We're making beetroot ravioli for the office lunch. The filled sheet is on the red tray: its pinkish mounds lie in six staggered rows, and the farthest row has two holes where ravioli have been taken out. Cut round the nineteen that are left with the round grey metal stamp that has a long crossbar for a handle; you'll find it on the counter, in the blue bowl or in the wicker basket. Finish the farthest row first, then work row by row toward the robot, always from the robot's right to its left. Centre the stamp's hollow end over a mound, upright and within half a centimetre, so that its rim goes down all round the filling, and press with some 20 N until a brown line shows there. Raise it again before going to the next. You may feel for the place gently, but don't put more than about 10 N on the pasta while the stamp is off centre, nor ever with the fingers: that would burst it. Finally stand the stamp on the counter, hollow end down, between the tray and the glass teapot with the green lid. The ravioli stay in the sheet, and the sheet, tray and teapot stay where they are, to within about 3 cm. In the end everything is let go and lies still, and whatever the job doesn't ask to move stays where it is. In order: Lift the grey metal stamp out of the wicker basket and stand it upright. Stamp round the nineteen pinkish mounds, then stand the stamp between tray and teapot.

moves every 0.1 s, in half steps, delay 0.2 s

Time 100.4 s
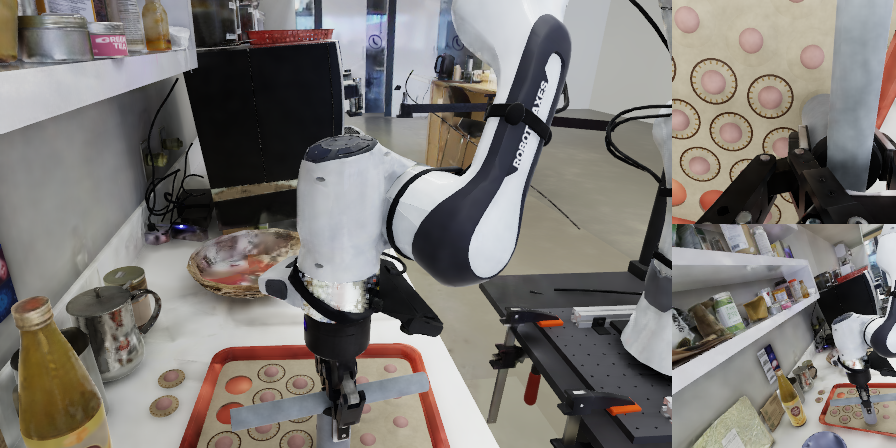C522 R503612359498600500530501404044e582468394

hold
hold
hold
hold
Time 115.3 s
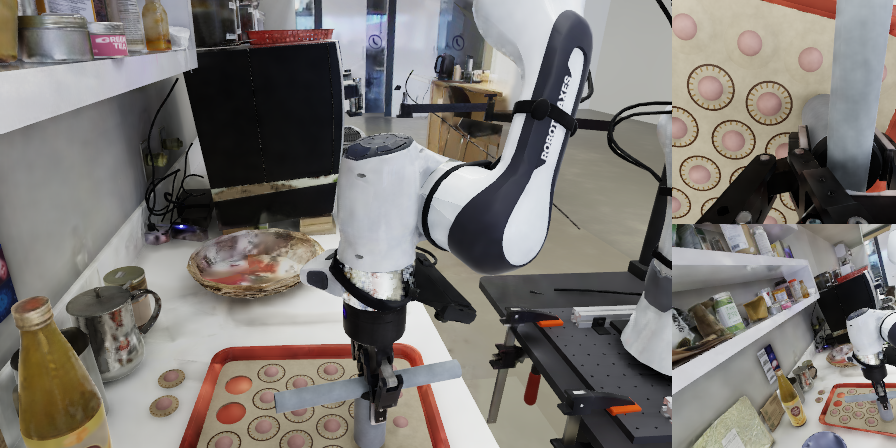C522 R514613366500600500527500404044e587463397

R498500496
R498502496
R498500496
R498500496
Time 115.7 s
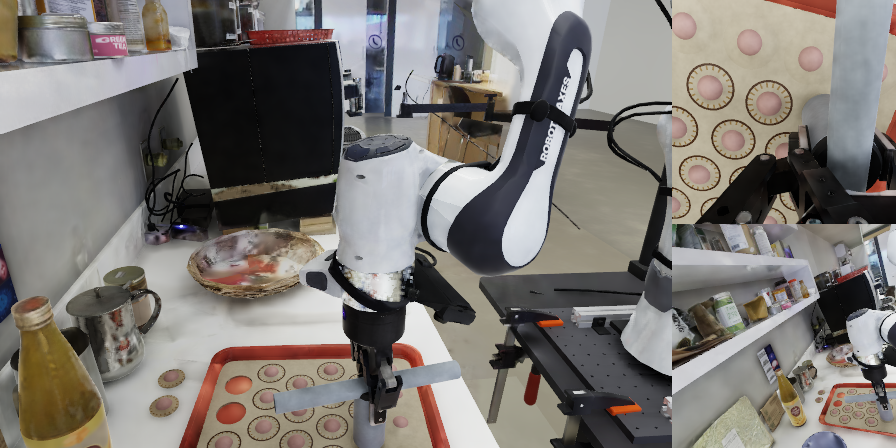C522 R514613366500600501527500404044e587463397

hold
hold
hold
hold
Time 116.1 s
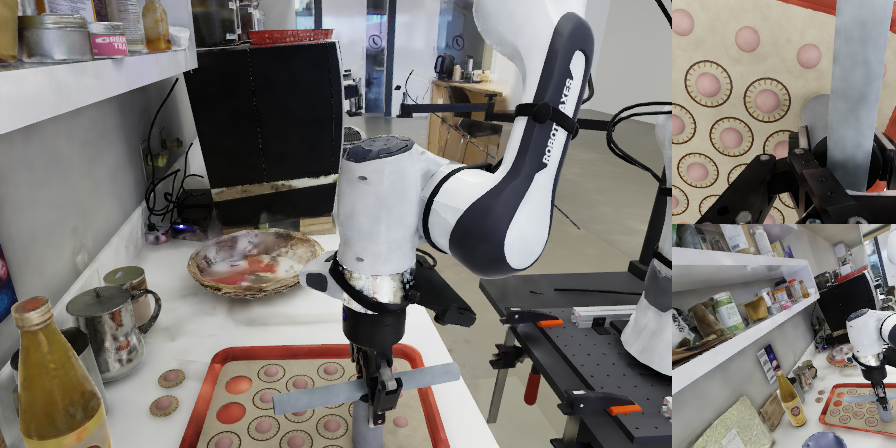C522 R514613366499600501527501404044e587463396

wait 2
R504508498498500496490
R504514498
R505520496
R503524495497500493490
R509534494498500492490
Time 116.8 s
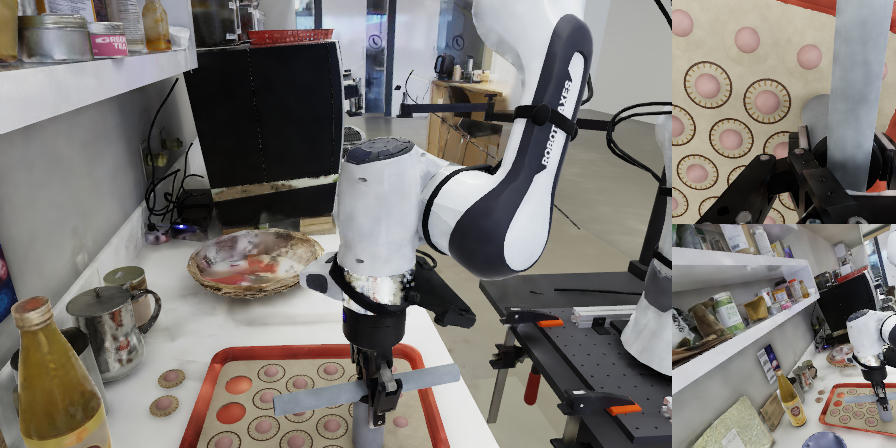C522 R514614366500600500527501404044e586464396

R516544494498500489490
R526556493497500486490
R536566493497500483490
R536564493498500484490
R538562494498500484490
R538562494498500484490
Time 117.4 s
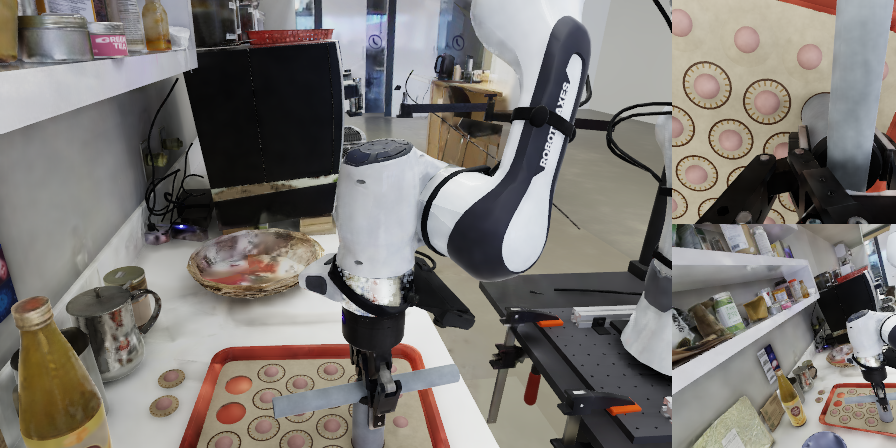C522 R514614366500600500527500404044e587463396

R538562494498500484490
R538562494498500484490
R538562494498500484490
R538562494498500484490
R538562494498500484490
R518522498498500492490
R501480503499498502490
R502454508501498506490
R502430516502498511490
R525426538502502511490
R551432561503506509490
R572452597504514505490
R580468621502520504490
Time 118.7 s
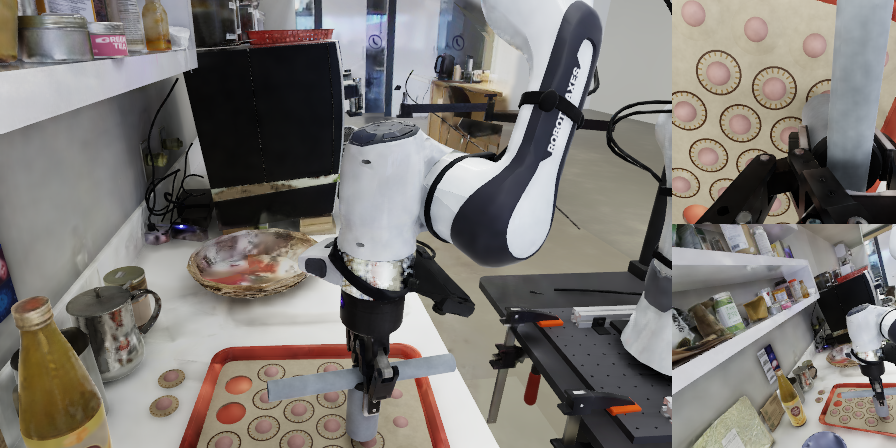C522 R513608368496600501526502403044e591461397

R573478621499526494490
R563484610492528487490
R542484603493526488490
R525484603496524492490
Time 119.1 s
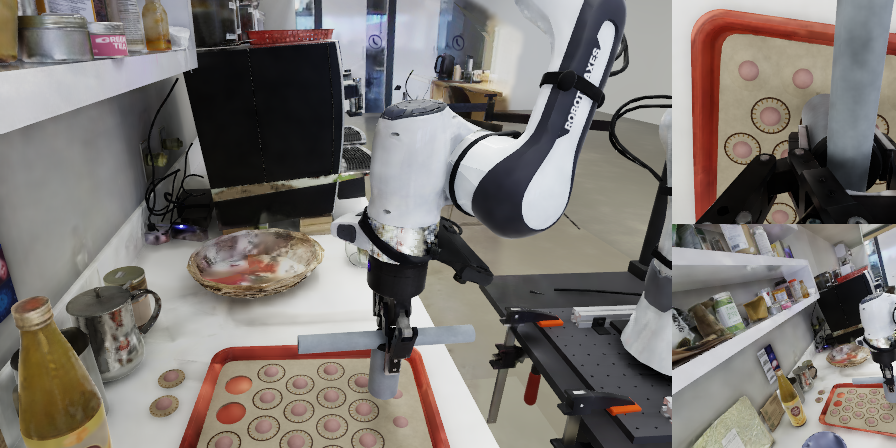C522 R521605383496600502514503401044e600456399

R517486589499520494490
R516486573499514494490
R519492544499508494490
R517496521
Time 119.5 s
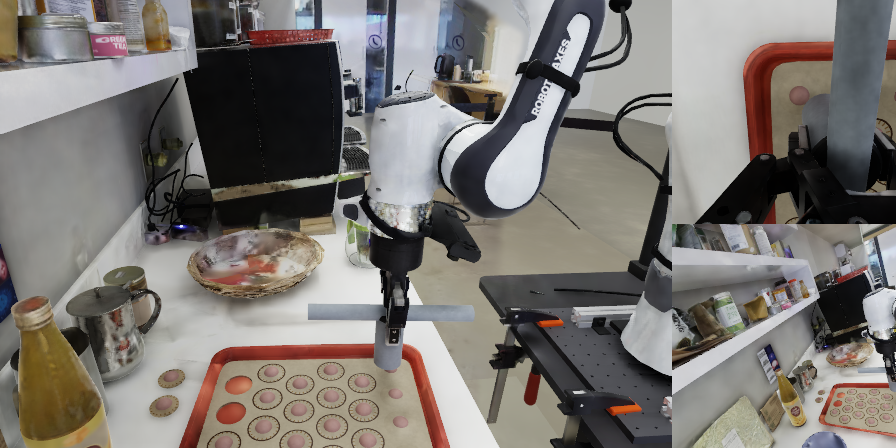C522 R523605397498600500500500400044e602455403

R516504508
R515510503
R514522504
R512530503
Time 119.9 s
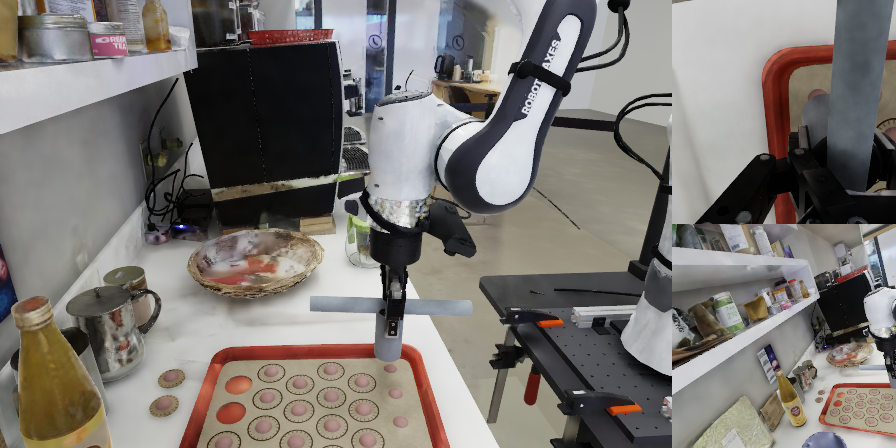C522 R524605401499600500497500400044e602455404

R507536504
R504540505
R502530504
R501518503
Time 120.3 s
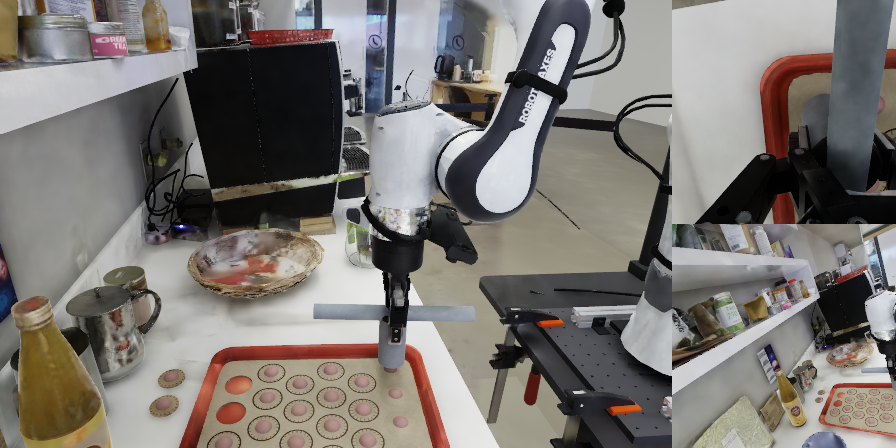C522 R525610401500600500497500400044e599456404

R499508502
hold
R496500502
R496502502
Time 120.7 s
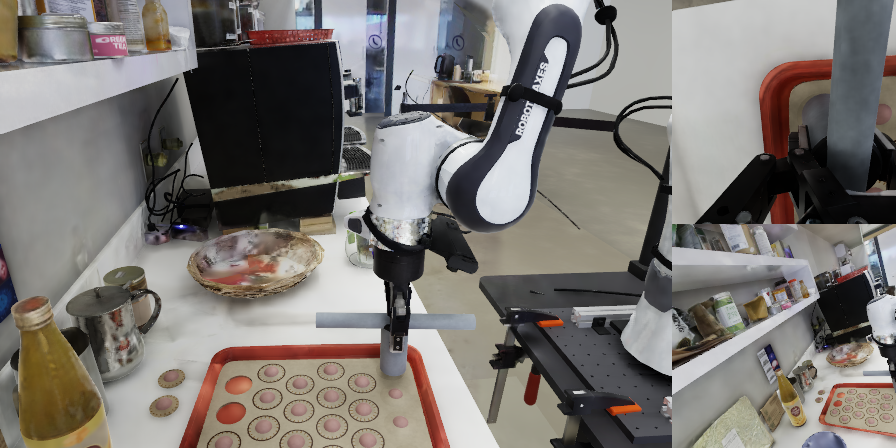C522 R526612401501600499497499400044e597458405

R496506502
R496508502
R497508501
R497506501
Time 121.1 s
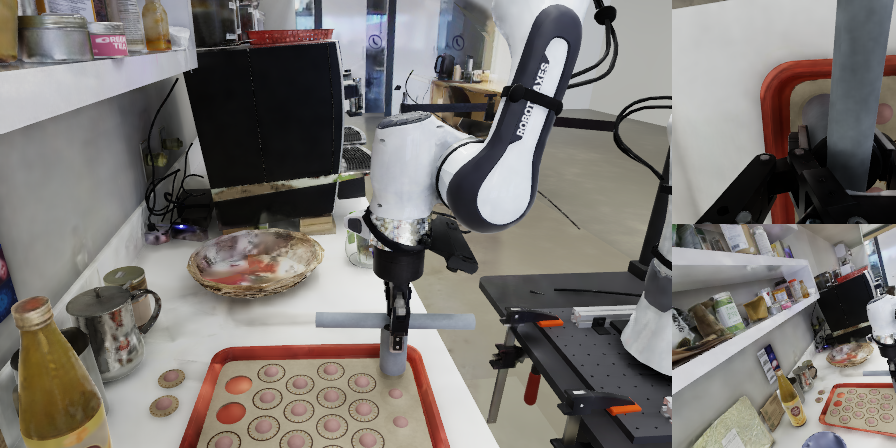C522 R526612401501600500498500400044e597458405

R496504499
R496502499
R496502499
hold
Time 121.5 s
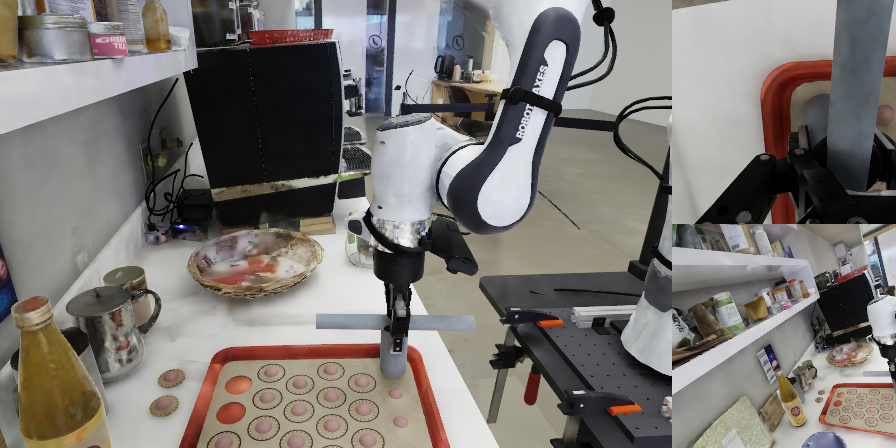C522 R526613401501600500498500400044e596458405

hold
hold
hold
hold
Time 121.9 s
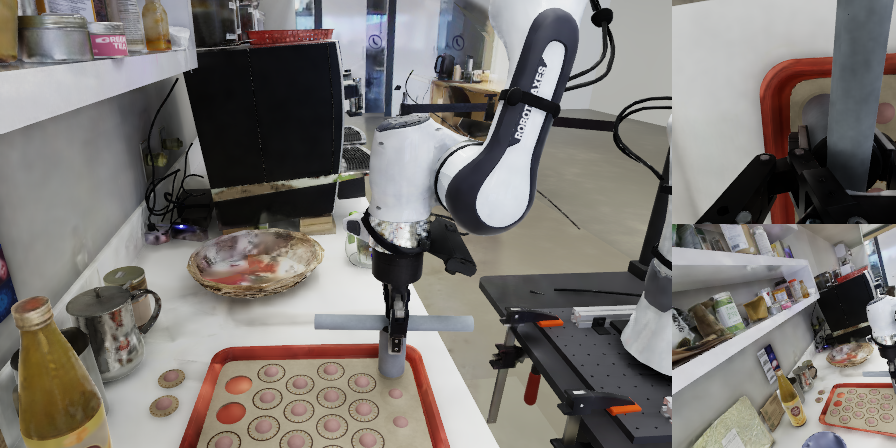C522 R525613401501600500498500400044e596458405

hold
R498506499
R498512496
R499518494498498499490
R501522496498498496490
R507530493
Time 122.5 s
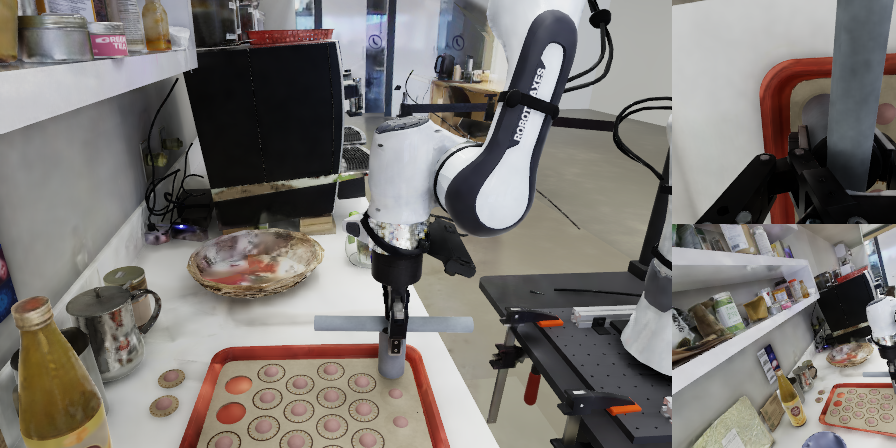C522 R525614401501600500498500400044e595459405

R513540492497498493490
R524550490495498489490
R535560487495500487490
R535558487496500488490
R535558487496500488490
R535558487496500488490
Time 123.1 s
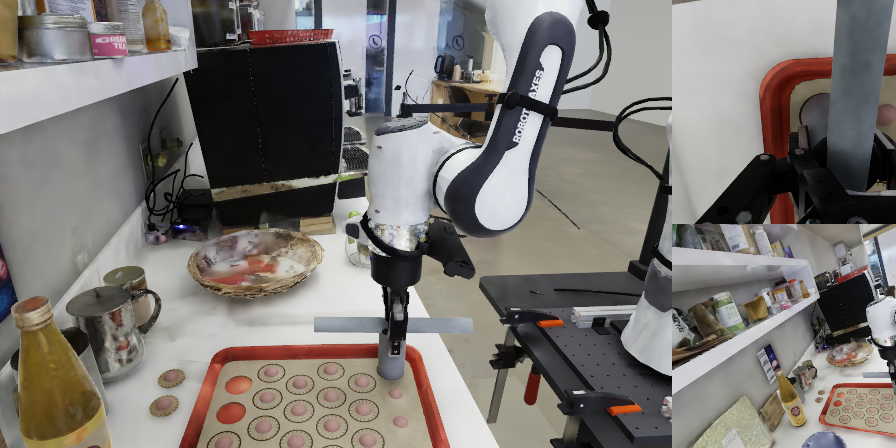C522 R525614401501600500498500400044e596458405

R535558487496500488490
R535556487496500488490
R535556487496500488490
R535556487496500488490
R535556487496500488490
R518518495498500496490
R499480502501500506490
R503454507503498509490
R505430511504498515490
R509430497504496512490
R518442481503492509490
R522464450502484504490
R524482425502478501490
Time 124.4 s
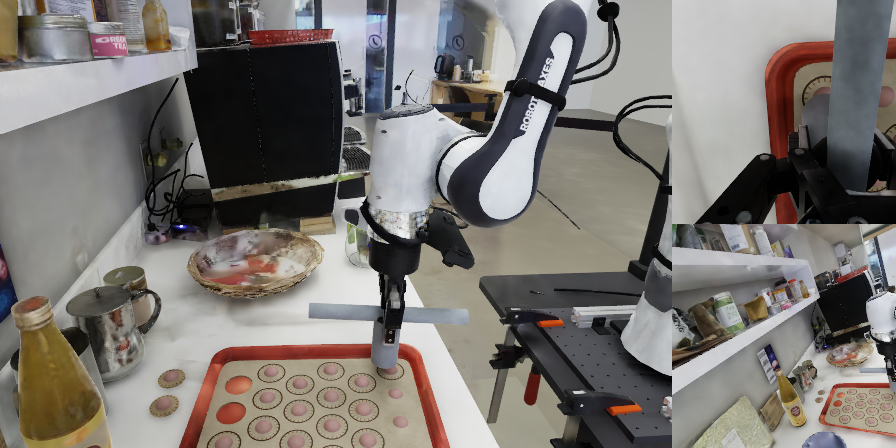C522 R523607402495600502499502400044e599456404

R524496422501480498490
R522504431499482497490
R519516457499490494490
R515526478497494493490
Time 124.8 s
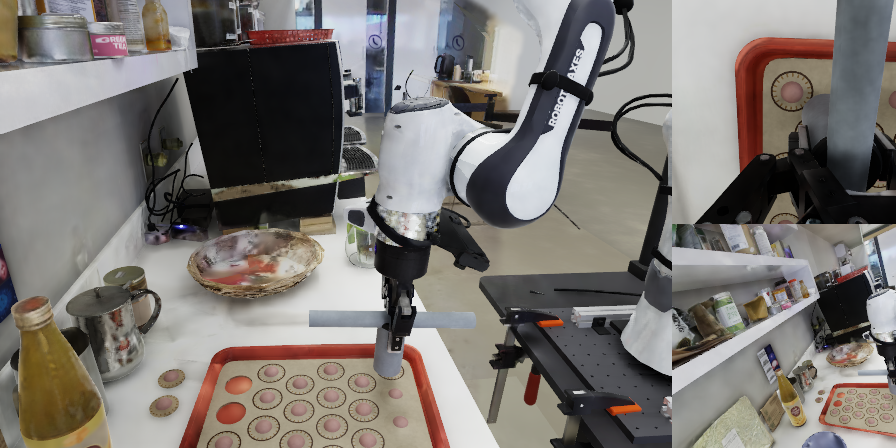C522 R524606392494600502508502400044e601455401

R511534491498498492490
R506538494498498492490
R499530494497500493490
R496522495
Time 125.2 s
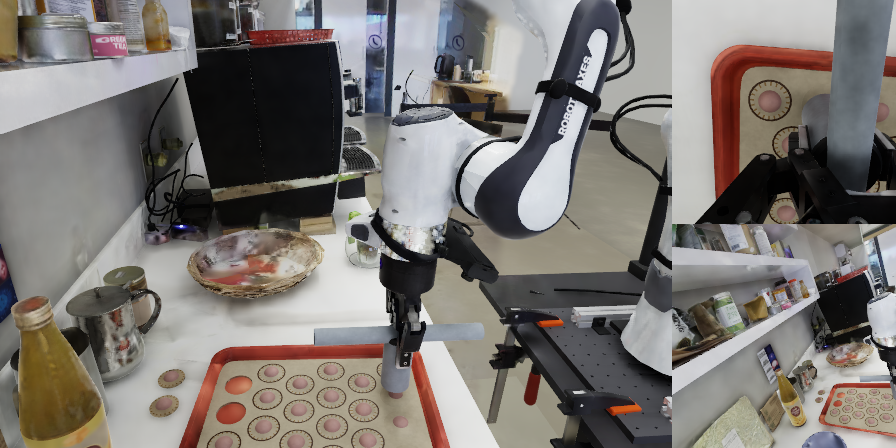C522 R526609388497600501511501401044e599456401

R495514497
R496508499
R497504501
hold
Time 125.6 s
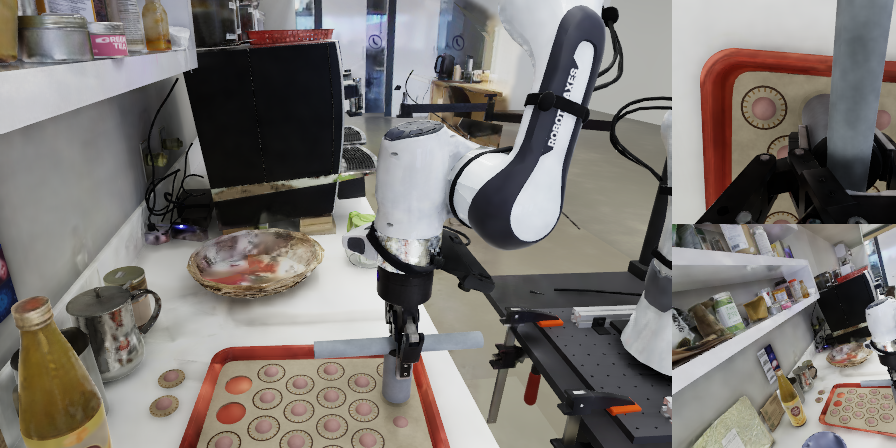C522 R526613387500600500511500401044e595458401

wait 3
R502506501
R502512501499500497490
R503518499
R503522499498500496490
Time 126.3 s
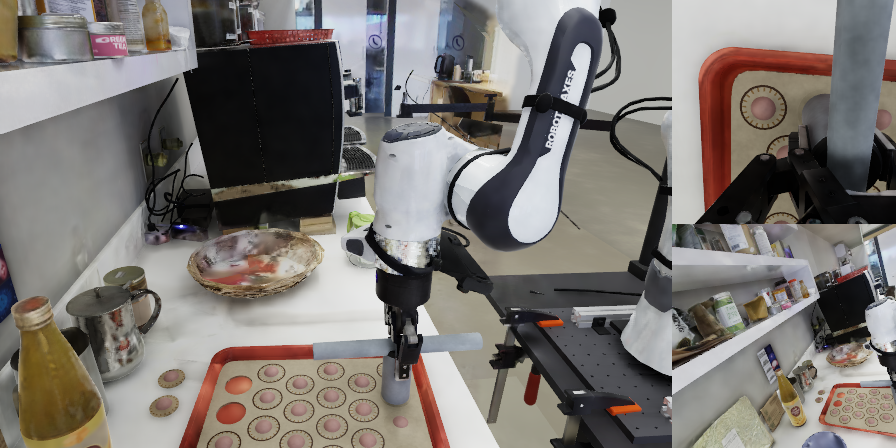C522 R526614387500600500511500401044e595458401

R509530497497500493490
R517538497497500491490
R525548495496500488490
R535558495497500486490
R535556495497500486490
R535554495497500486490
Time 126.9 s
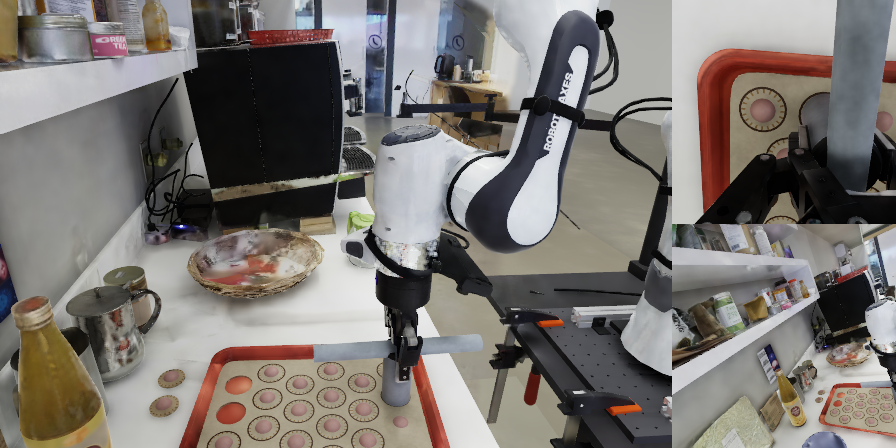C522 R526614387500600500511500401044e594459401

R535554495497500486490
R535554495497500486490
R535554495497500486490
R535554495497500486490
R535554495497500486490
R535554495497500486490
R519518501499500494490
R500480507501500503490
R503454514502500508490
R504428519504500512490
R503430502504496512490
R508442484503490509490
R518464452502484504490
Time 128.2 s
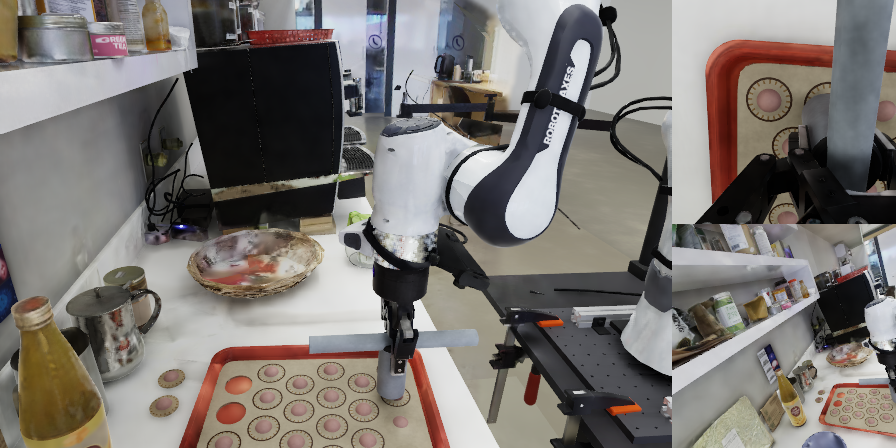C522 R523609388496600501510501401044e597457401

R524482429503478499490
R526498429502478497490
R527506434502482494490
R525518456500490493490
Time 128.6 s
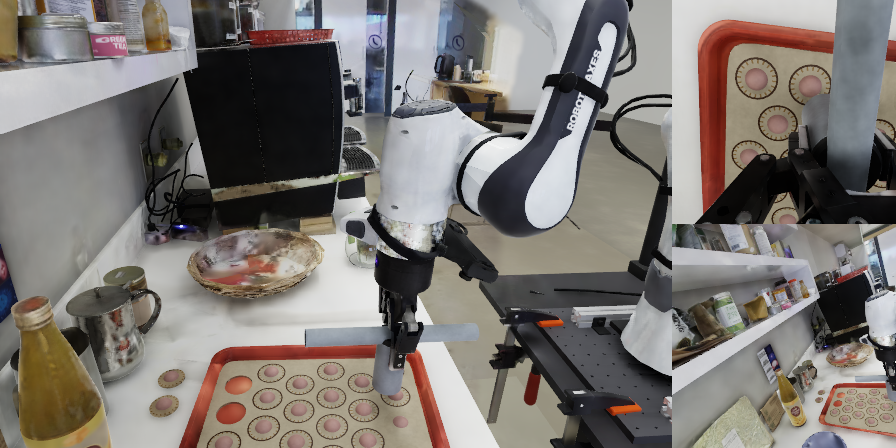C522 R523606380493600501519502402044e600456399

R520530475501494491490
R513536487499498490490
R507538490499498490490
R501530491500500493490
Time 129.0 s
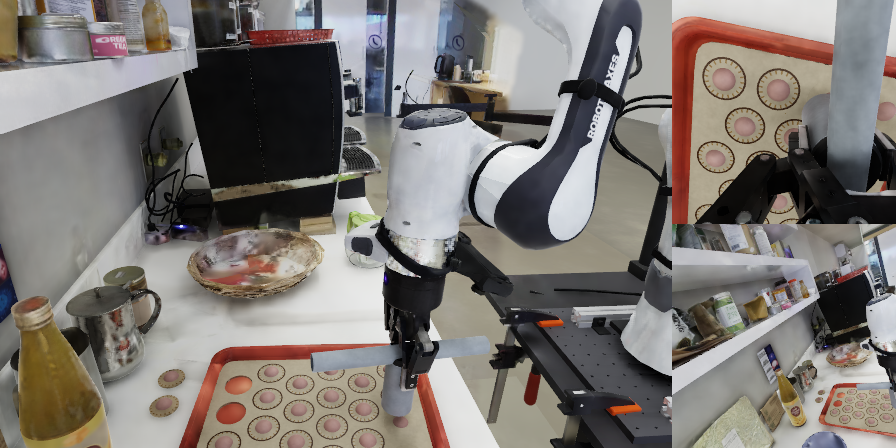C522 R526609375496600500523501403044e598457398

R498522492
R497514493
R498508496501500496490
R499504497
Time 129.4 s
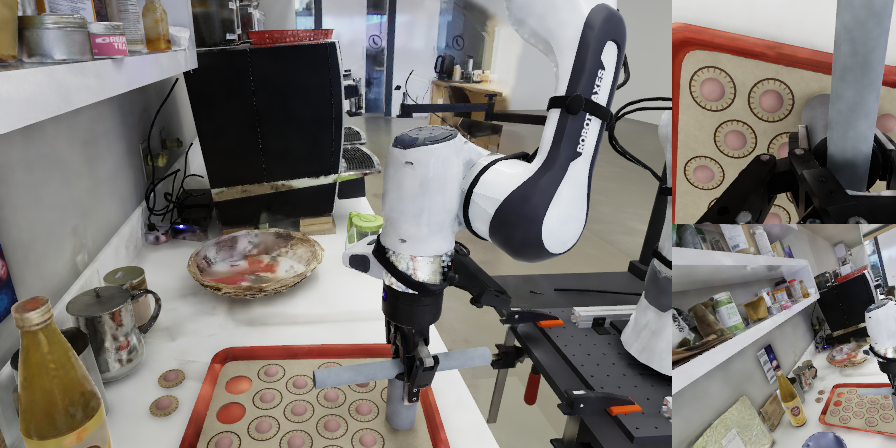C522 R526613374499600500523500403044e594458398

hold
hold
hold
hold
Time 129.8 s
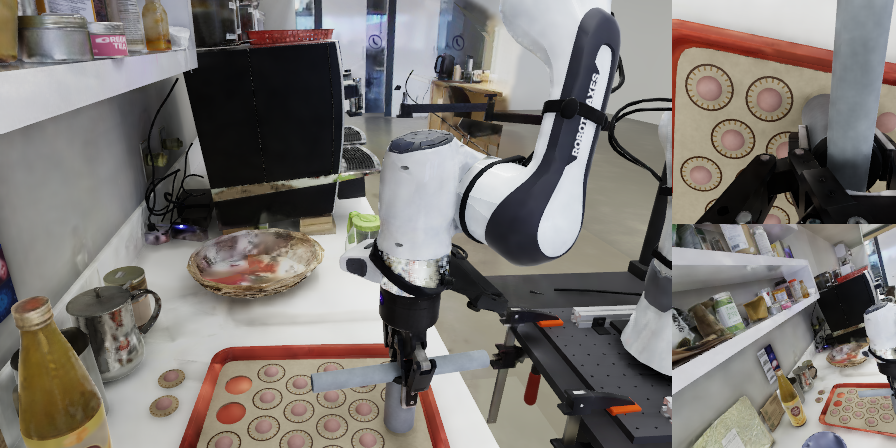C522 R525613374499600499523500403044e593459398

R503500499
R504498498
hold
hold
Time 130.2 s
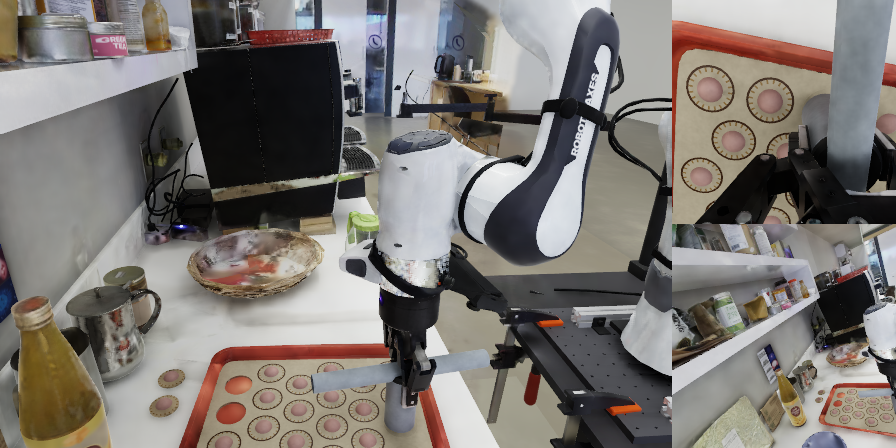C522 R526613374500600500523500403044e593459398

hold
hold
hold
hold
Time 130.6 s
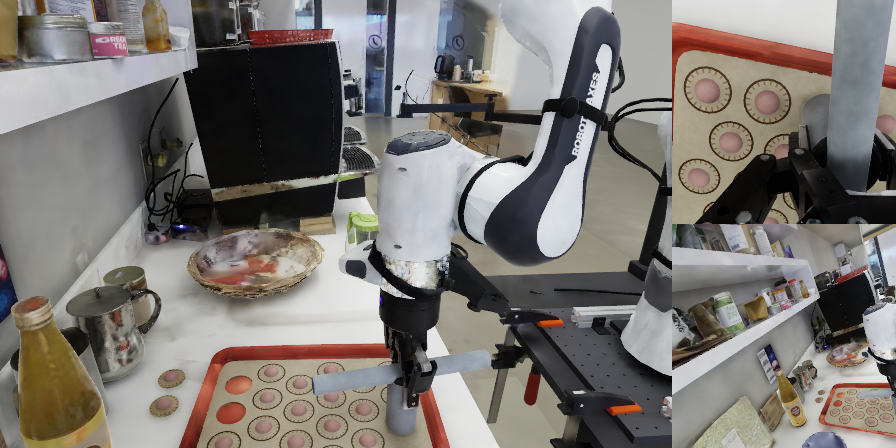C522 R526613373500600500522500403044e593459398

R499506502
R500512500
R501518498
R501524498
R507532497498498499490
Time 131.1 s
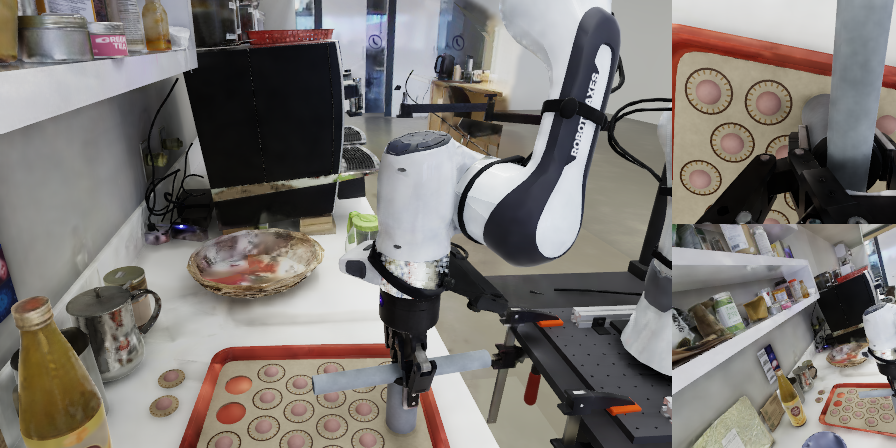C522 R526614374501600500522500402044e593459398

R512542496498498496490
R525552495498498492490
R535562495498498489490
R535560495498498489490
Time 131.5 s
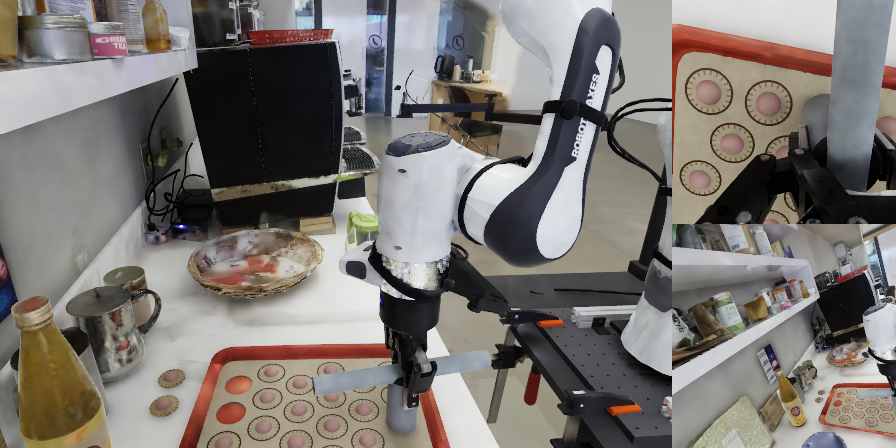C522 R526614374501600500522500402044e593459398

R535558495498498489490
R535558495498498489490
R535558495498498489490
R535558495498498489490
R535558495498498489490
R535558495498498489490
R535558495498498489490
R517520497498498496490
R501480498499498502490
R501454498
R501430498
R496432495502494508490
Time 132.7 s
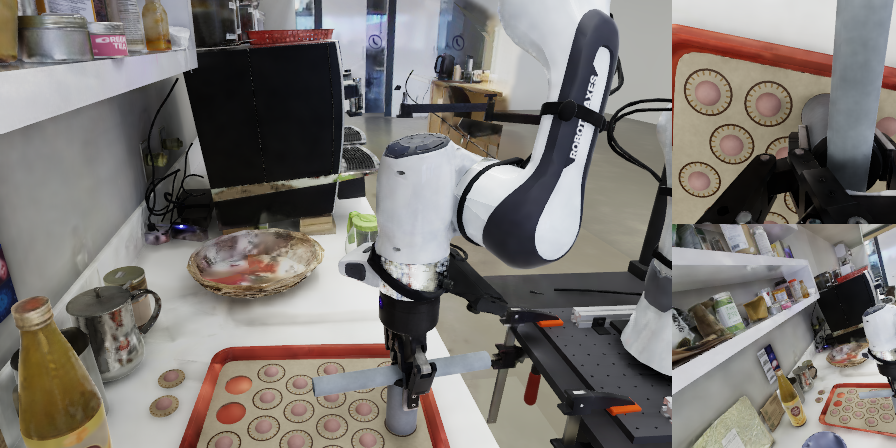C522 R526614373501600500522500402044e594459398

R493444493506490516490
R503468466504484515490
R517490439503480509490
R525504427501482506490
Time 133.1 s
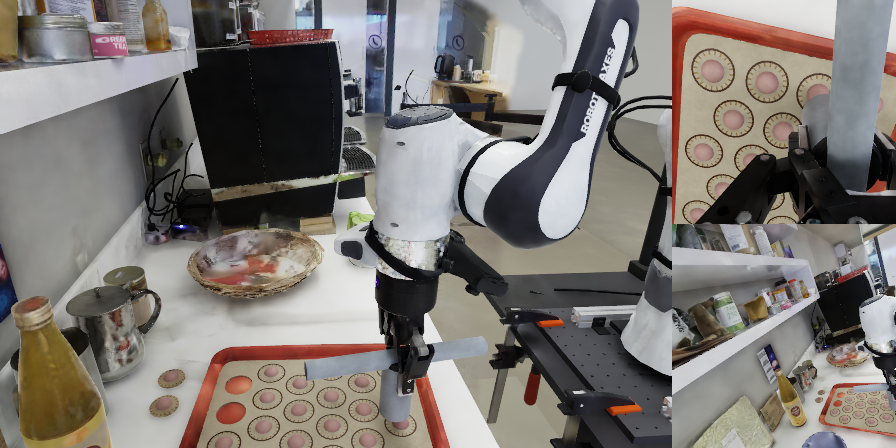C522 R523606372498600501525501403044e599456397

R525512430499484502490
R518524452498492499490
R512536472
R504542483498500496490
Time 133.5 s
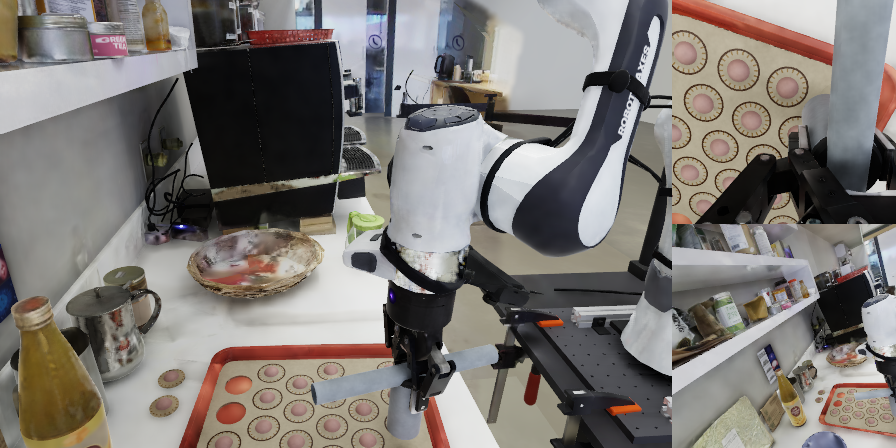C522 R527605362497600501536502407044e599456394

R497544486
R490536486
R487528487497502501490
R488520489
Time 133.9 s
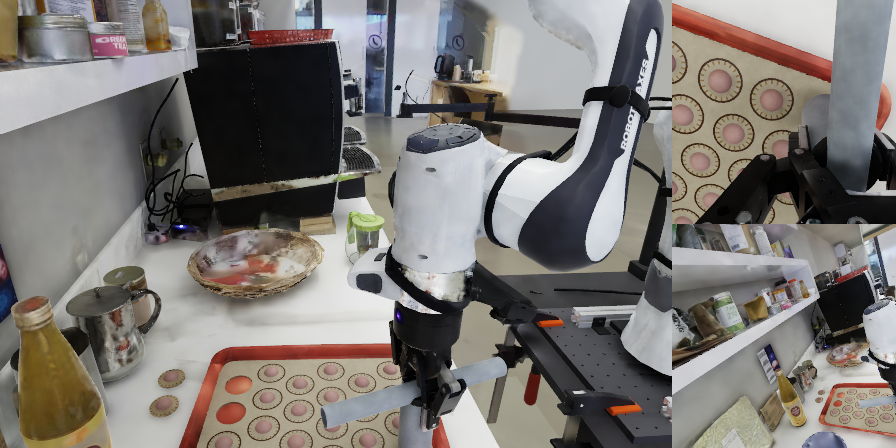C522 R529610360500600501536501407044e596458394

R488516492
R490510493
R492508494
R492506494
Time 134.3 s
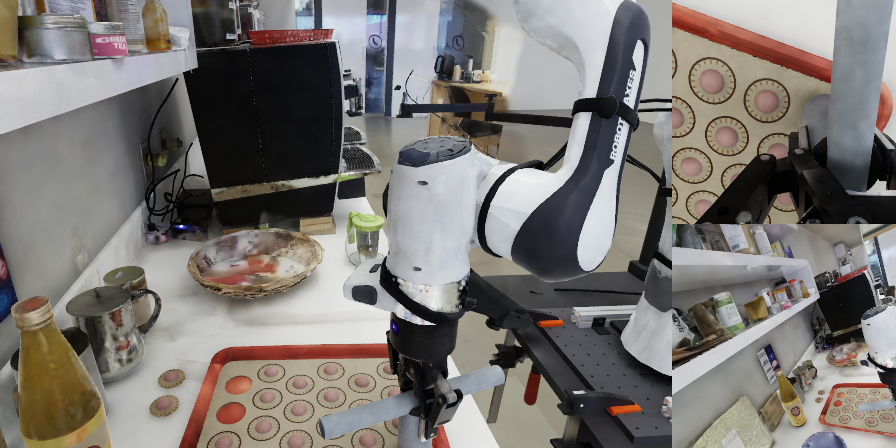C522 R528612360502600501536500407044e593459394

R492506494
R493506496
R495506497
R498504499
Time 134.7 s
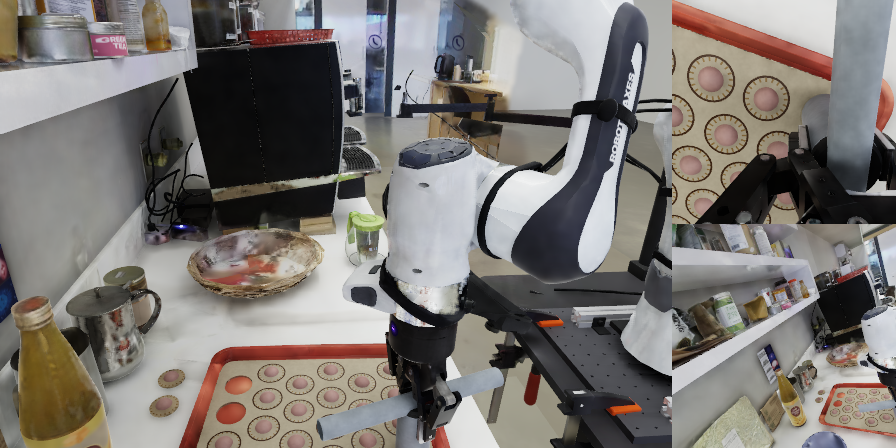C522 R527613359500600501536501407044e592460394

hold
hold
hold
hold
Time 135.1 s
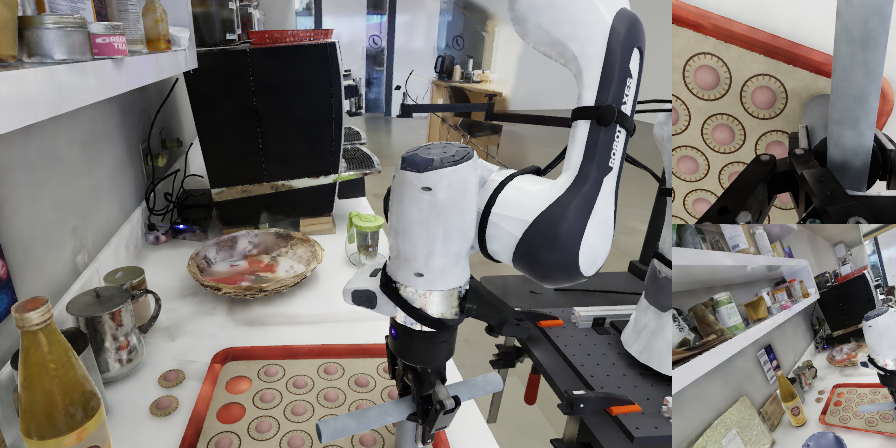C522 R527613359500600500535500406044e592460394

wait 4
R499504502
R498512499
R498518499
R499524497
R507534497498500496490
R511544498499500494490
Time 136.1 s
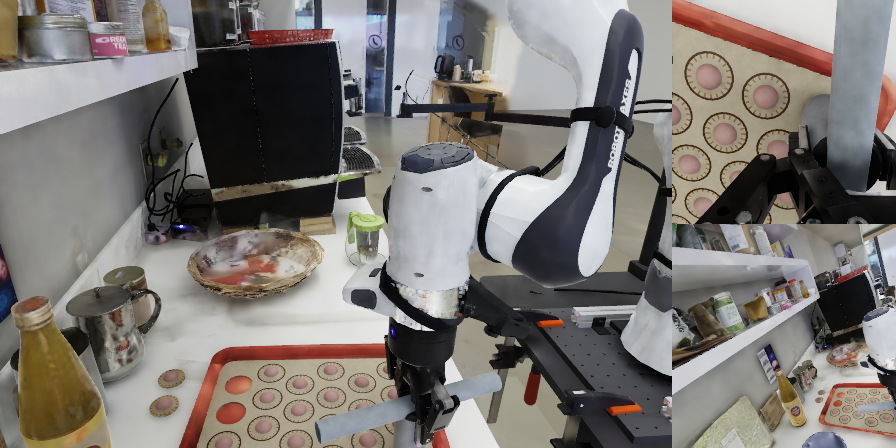C522 R527614359499600501536501407044e591460394

R524554497498500489490
R534564496497500486490
R534562496500500486490
R536562497500500486490
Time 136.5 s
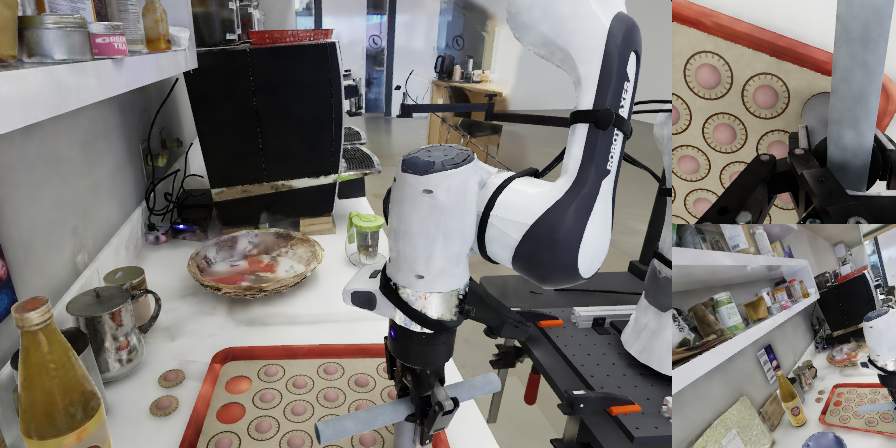C522 R527614359499600500536501407044e591460394

R536562497500500486490
R536562497500500486490
R536562497500500486490
R536562497500500486490
R536562497500500486490
R536562497500500486490
R517522500498500492490
R499480502499502497490
R499452502
R499426502
R498420532499502497490
R500426565501504498490
R498448607501506498490
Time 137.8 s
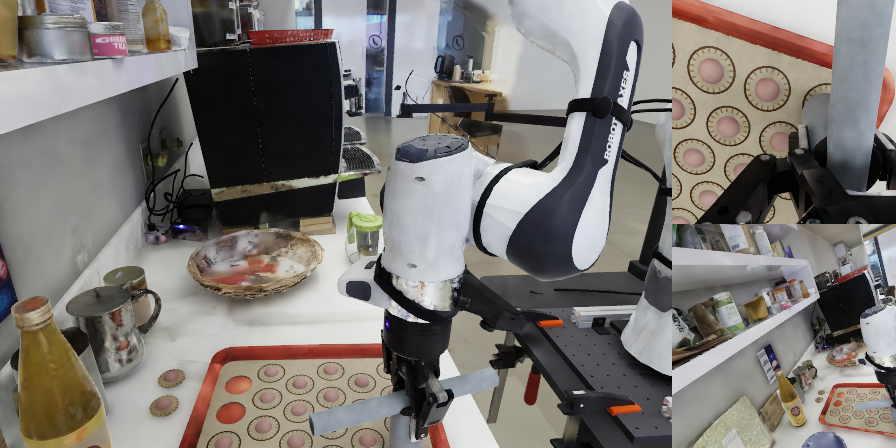C522 R525610359499600499533500406044e593459395

R502472636502508497490
R504486652502508497490
R502494655502508497490
R499494651499508497490
